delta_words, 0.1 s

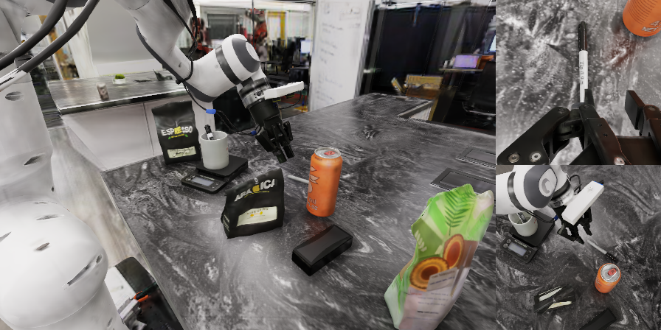R 99 302 628, 41 84 -35, -64 -1 -77, 33. Camera 382, -1 46 89, 100 3 0

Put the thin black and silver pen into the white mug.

R right 10 down 9 away 9 tipnear 3 ccw 1 tipright 4 close 1
